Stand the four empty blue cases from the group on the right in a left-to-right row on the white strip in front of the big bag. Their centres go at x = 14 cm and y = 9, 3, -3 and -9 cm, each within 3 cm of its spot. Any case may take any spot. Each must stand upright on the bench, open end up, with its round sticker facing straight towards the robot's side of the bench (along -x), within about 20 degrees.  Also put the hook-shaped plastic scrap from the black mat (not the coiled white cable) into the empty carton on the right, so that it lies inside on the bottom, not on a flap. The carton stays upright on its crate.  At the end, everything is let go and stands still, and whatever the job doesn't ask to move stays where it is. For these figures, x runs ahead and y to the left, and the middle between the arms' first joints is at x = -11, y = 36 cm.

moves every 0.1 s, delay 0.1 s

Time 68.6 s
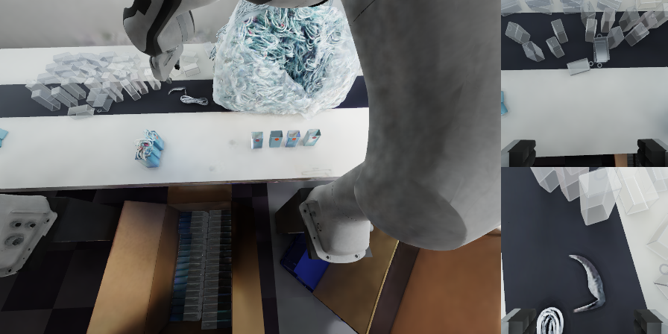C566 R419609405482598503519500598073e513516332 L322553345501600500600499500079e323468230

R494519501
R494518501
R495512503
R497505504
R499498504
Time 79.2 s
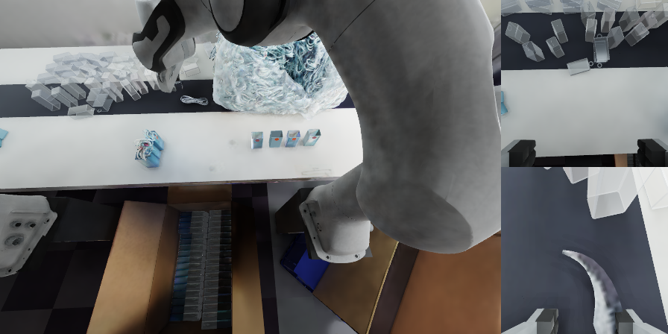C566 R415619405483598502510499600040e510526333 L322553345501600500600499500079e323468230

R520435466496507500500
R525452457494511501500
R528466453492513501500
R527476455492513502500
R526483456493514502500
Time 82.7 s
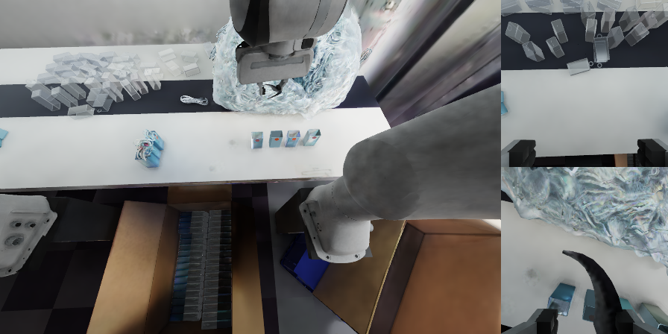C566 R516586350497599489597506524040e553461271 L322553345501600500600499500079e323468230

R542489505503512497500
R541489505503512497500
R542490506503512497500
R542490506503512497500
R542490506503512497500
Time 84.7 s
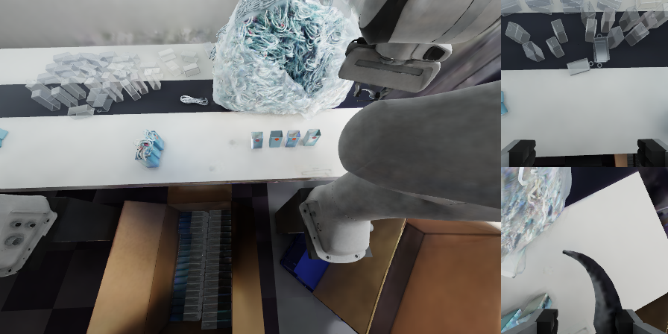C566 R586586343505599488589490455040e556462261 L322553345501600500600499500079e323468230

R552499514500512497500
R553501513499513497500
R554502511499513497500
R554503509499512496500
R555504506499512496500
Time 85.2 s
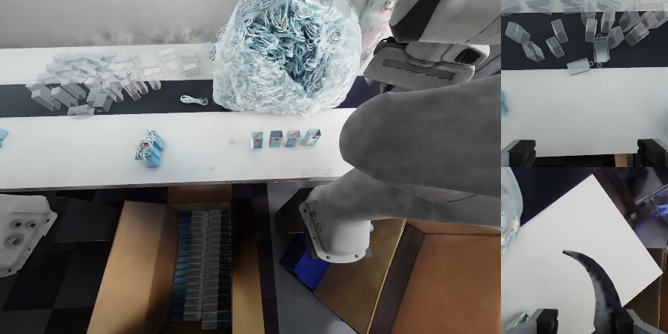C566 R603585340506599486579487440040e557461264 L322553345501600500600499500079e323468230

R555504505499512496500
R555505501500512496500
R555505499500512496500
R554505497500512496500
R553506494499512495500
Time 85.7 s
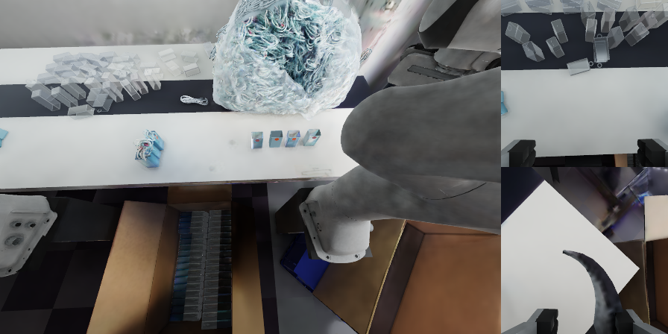C566 R618586333506598483567483427040e561461268 L322553345501600500600499500079e323468230

R553506491499512495500
R553506490499512495500
R552507487499512495500
R552507484499513495500
R550507483499512496500
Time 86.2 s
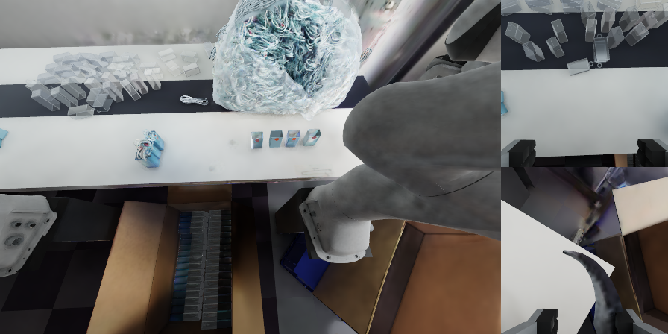C566 R632588322506598479552479417040e564461270 L322553345501600500600499500079e323468230

R550507480500512496500
R550507479501512496500
R549507477501512496500
R549508475500513495500
R548508474500513495500
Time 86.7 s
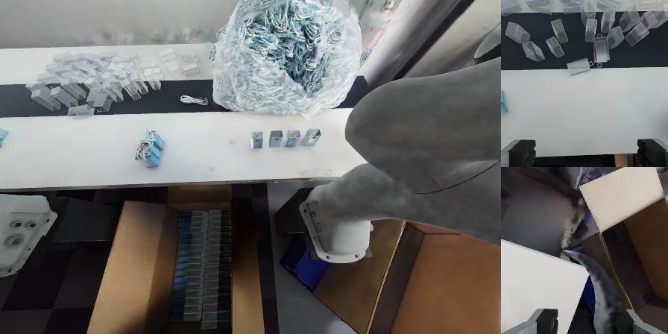C566 R642590309504598479536479409040e568462271 L322553345501600500600499500079e323468230

R548508473500512495500
R547508471501512495500
R547508469501512495500
R546509468501512496500
R545509466502513496500
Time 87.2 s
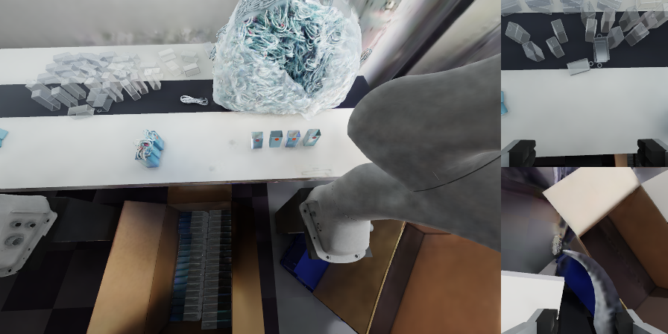C566 R651592295503598480518480404040e572462271 L322553345501600500600499500079e323468230

R544510464502513496500
R542510464502513496500
R540510462502513496500
R539510461503512495500
R538510460503511495500
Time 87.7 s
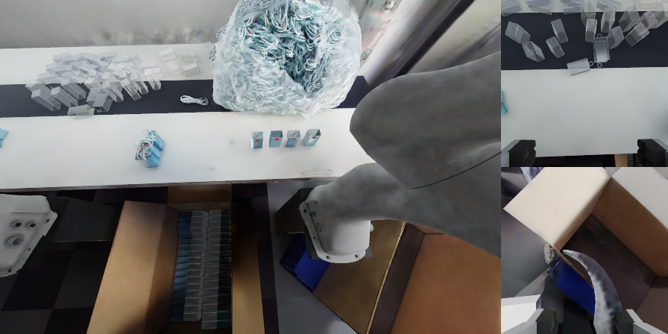C566 R658595280502599483498483401040e577463271 L322553345501600500600499500079e323468230

R536510457502511495500
R535511455501511495500
R534511455501511495500
R532511453501511495500
R530511451500511495500
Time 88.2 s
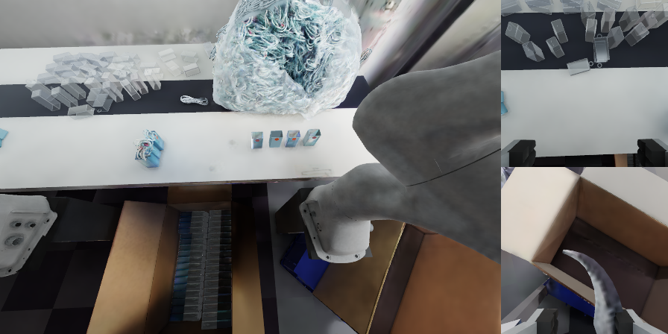C566 R662598264503599488479489403040e582464270 L322553345501600500600499500079e323468230

R529511450500511495500
R527511449499511494500
R525511448499510494500
R523512448498510494500
R522512447498510494500
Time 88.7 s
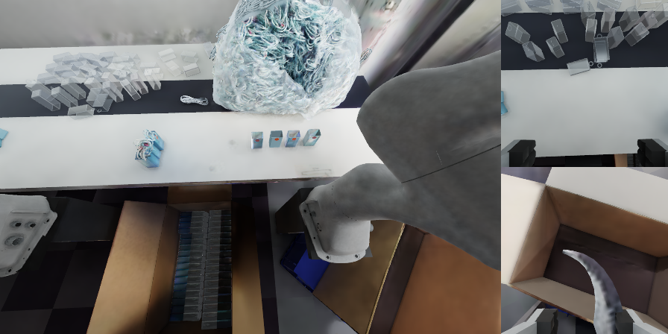C566 R663602247505599491461493408040e587466270 L322553345501600500600499500079e323468230

R522512447498511494500
R522512450498510495500
R523510461497506496500
R523509466497504496500
R523508471497504496500
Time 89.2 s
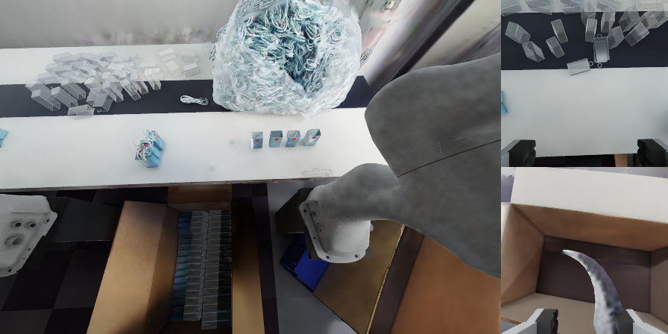C566 R662605231507599491446497416040e593468267 L322553345501600500600499500079e323468230

R523508473497503496500
R522508474497502496500
R522507476497501497500
R522507478497501497500
R522506479497500497500
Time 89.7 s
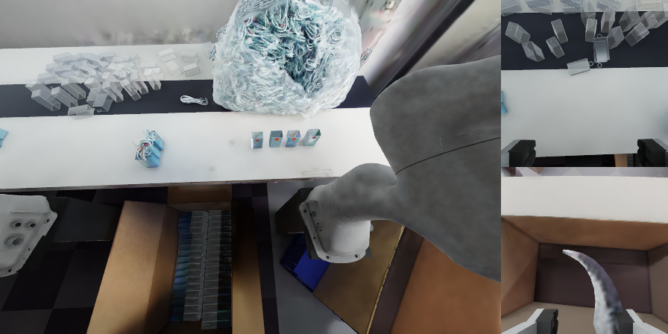C566 R662606225509599491440498420040e595470265 L322553345501600500600499500079e323468230

R522506480497500497500
R522506481497500497500
R522506481497500497500
R522506484497499497500
R521506487497498498500
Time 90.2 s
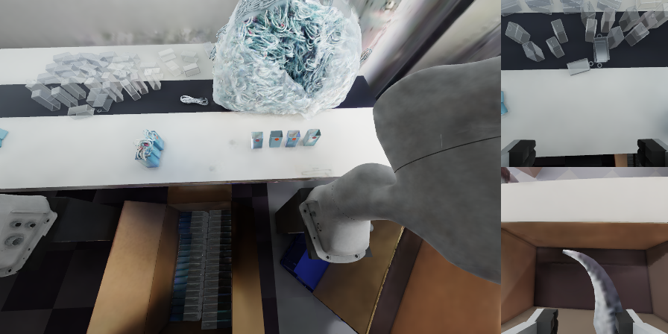C566 R662607221509599492437499422040e597470264 L322553345501600500600499500079e323468230

R521505489496497498500
R521505490496497498500
R522504490496497498500
R522504490496497498500
R519505491497497498500
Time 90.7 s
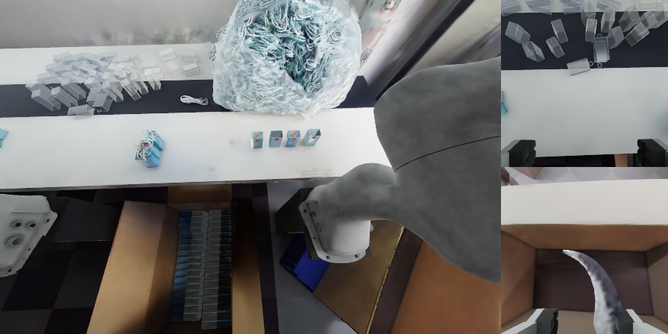C566 R663607220510599491437499422040e598471264 L322553345501600500600499500079e323468230

R514505494
R508504497
R503502498
hold
R498497500
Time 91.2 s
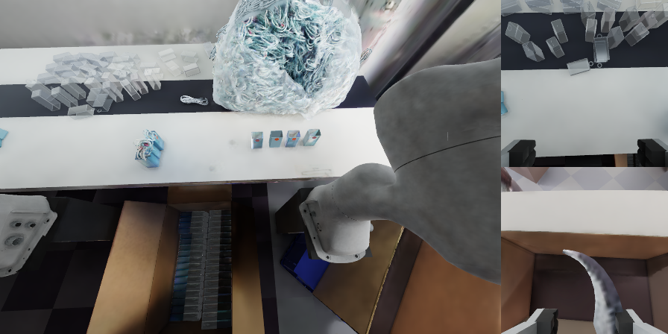C566 R668609218511599488439498421040e602474264 L322553345501600500600499500079e323468230

R498496500
R498496501
R498496501
R498496501
R498496501
R498496501
R498496502
R498497502
R498498503
R497499503
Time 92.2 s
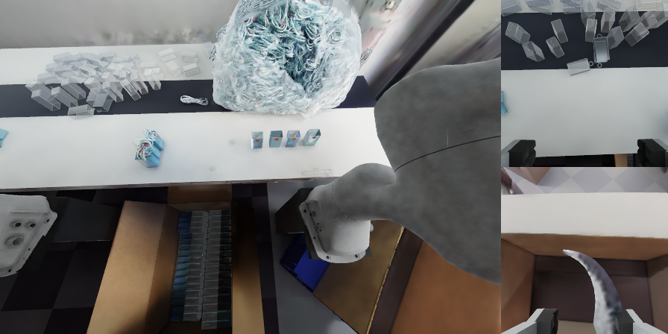C566 R668608217512599488439498421040e602473264 L322553345501600500600499500079e323468230

R496500502
R497501502
R498501501
hold
hold
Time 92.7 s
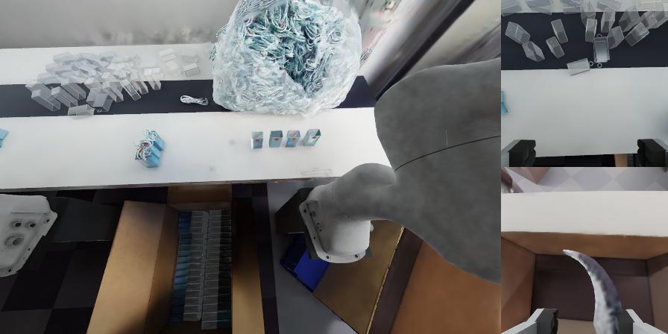C566 R667608218512599489439498421040e602473263 L322553345501600500600499500079e323468230

hold
R499511495501501500500
R498523489
R497535484501501499500
R497546479
R498554477498502500500
R500559478497502501500
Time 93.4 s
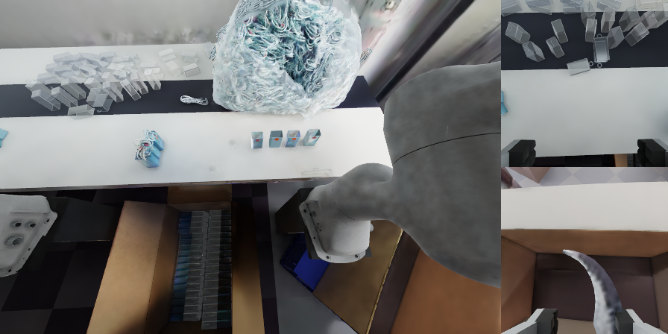C566 R664614215514599492438502421040e604475258 L322553345501600500600499500079e323468230

R503561479497502501500
R505562480498502501500
R506562481
R506562481
R506562483498503500500
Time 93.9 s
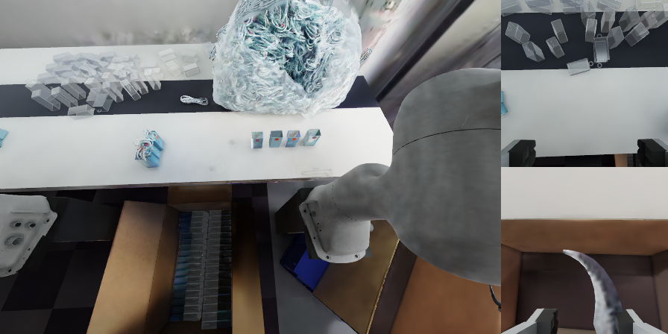C566 R661630210513599491437501422040e613486247 L322553345501600500600499500079e323468230

R506562485498503500500
R507563488
R507564490
R507565492499501499500
R507566493
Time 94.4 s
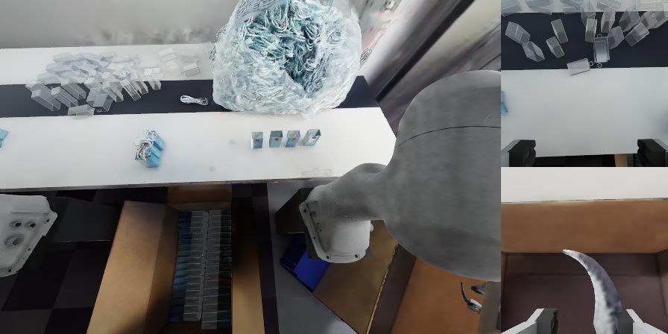C566 R660647206512599490435500424040e620500237 L322553345501600500600499500079e323468230

R507566494499501499500
R507566495
R508566495498501499500
R507566496
R507567496
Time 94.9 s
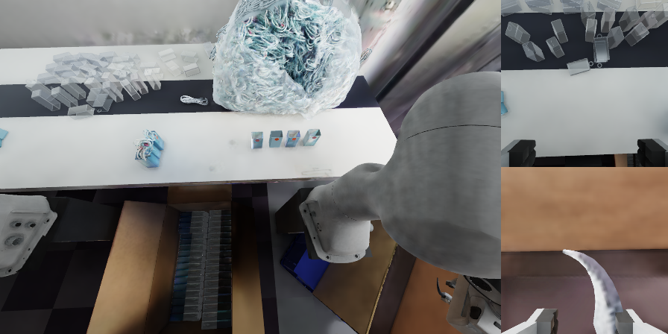C566 R660664206511599490434500425040e625516230 L322553345501600500600499500079e323468230

R506567497
R506567497
R505567497
R505567497
R504567497
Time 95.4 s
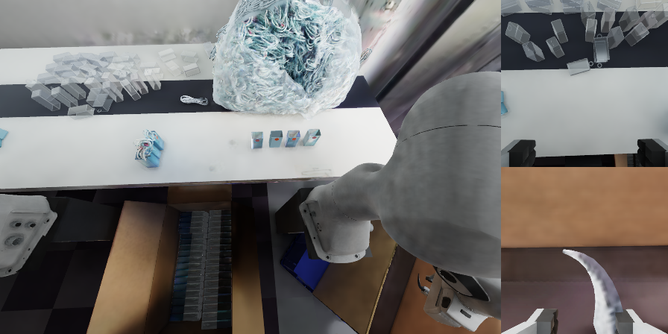C566 R661681205511599490434500425040e628533228 L322553345501600500600499500079e323468230

R504568497498501498500
R503568497498501498500
R502568497498501498500
R501567497498501498500
R501553497
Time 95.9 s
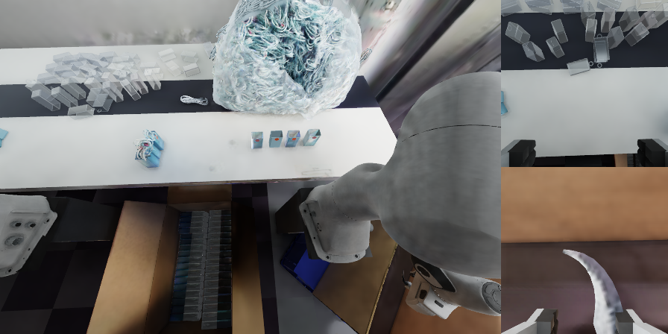C566 R662699206511599491434501425040e629550228 L322553345501600500600499500079e323468230

R500549497
R500545497
R500538498
R499538498
R499536499
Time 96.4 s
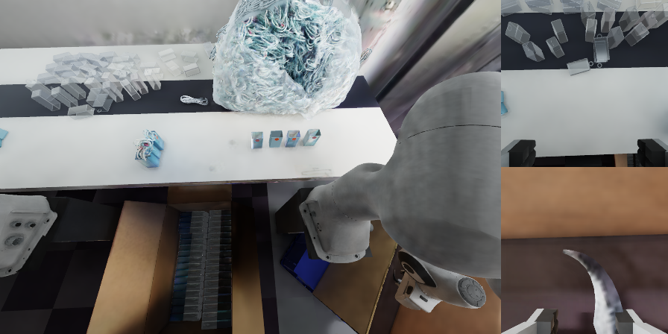C566 R662710205513599490433501426040e627562229 L322553345501600500600499500079e323468230

R498533500
R498532501
R498530502
R498528502
R498528502
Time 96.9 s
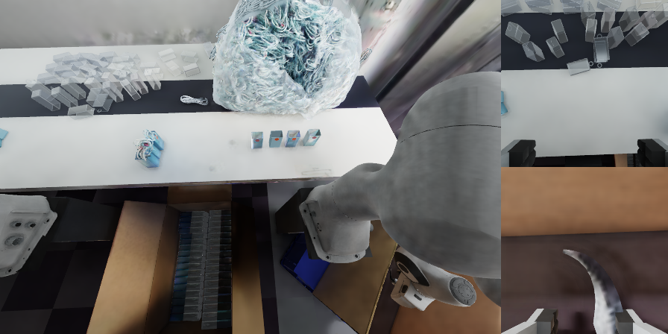C566 R663715204513599491433502426040e626567230 L322553345501600500600499500079e323468230

R497527502
R497527502
R497526502
R497524502
R497521502
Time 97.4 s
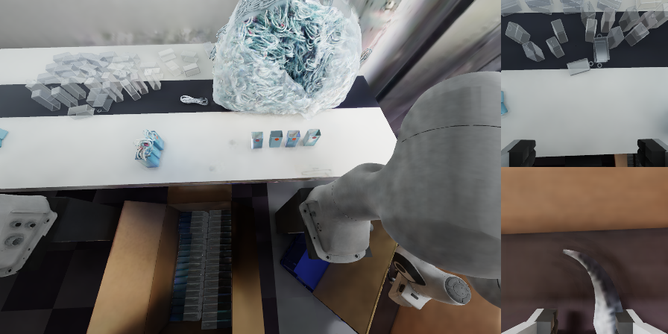C566 R663718204513599491433502426040e625571231 L322553345501600500600499500079e323468230

R497519503
R496518503
R496518503
R496517503
R497513502
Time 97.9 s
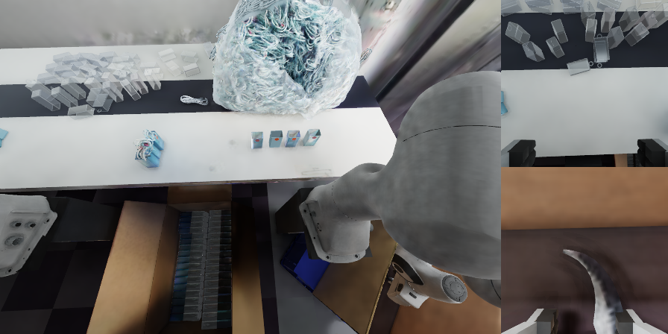C566 R662720204513599490434501425040e625573232 L322553345501600500600499500079e323468230

R499508501
R499503500
R497501500
R494501502
R494501502
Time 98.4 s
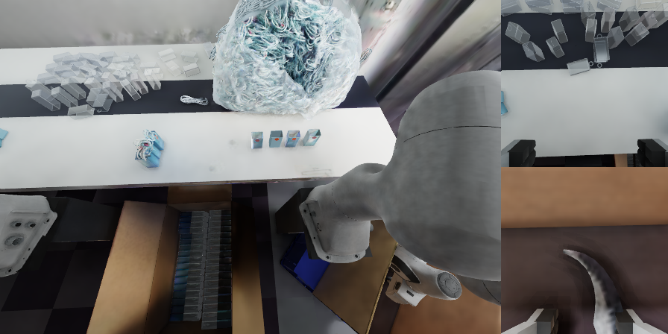C566 R663723204513598488433500425040e624576234 L322553345501600500600499500079e323468230

R495501502
R497499501
R499498500
R502496498
R503495497
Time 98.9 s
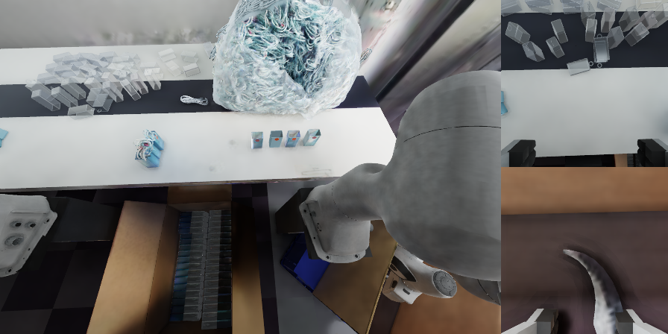C566 R661724205512599489433500426040e624577234 L322553345501600500600499500079e323468230

R504494498
R504494498
R504494499
R504495499
R502496500
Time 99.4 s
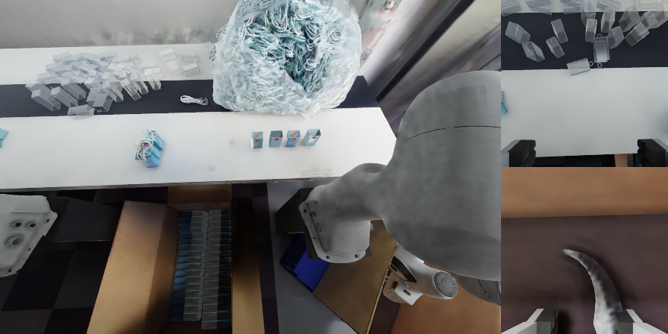C566 R662724205512599489433500426040e624577234 L322553345501600500600499500079e323468230

R500498501
R499499502
R498499503
R498499502
R498499502
hold
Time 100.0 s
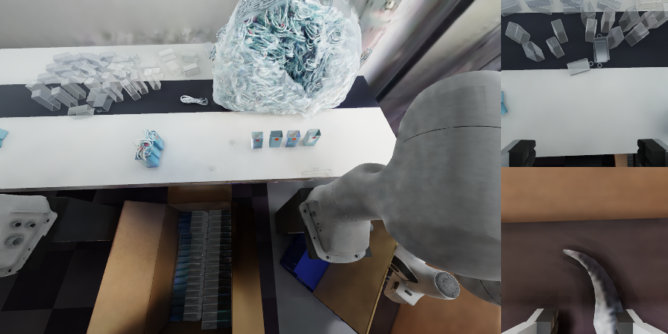C566 R662723205513599489433500426040e624576234 L322553345501600500600499500079e323468230

hold
hold
hold
hold
hold
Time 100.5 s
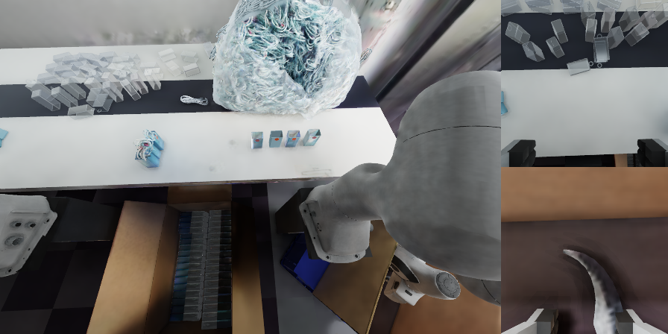C566 R662723205512599489433500426040e624576233 L322553345501600500600499500079e323468230

hold
R500501500499499500532
R500501499499499500532
R500501500499499500522
hold
hold
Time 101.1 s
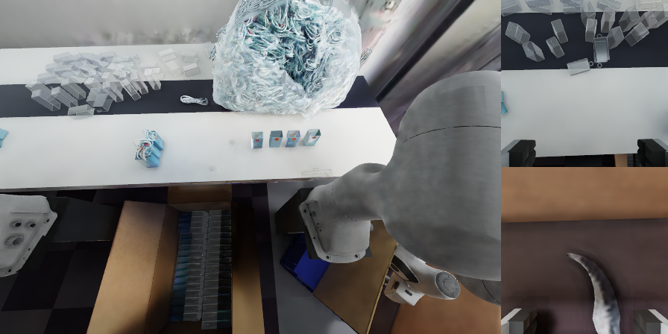C566 R662723205513599489433500426072e624576233 L322553345501600500600499500079e323468230

hold
hold
R501484499
R502466498500501500500
R502447499
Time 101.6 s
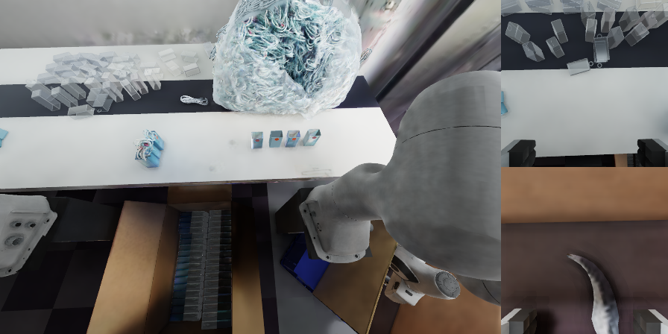C566 R662722204513598488433500425072e625574233 L322553345501600500600499500079e323468230

R501433500
R499424501502501502500
R495421502503501502500
R493421504503501502500
R491422505503501502500
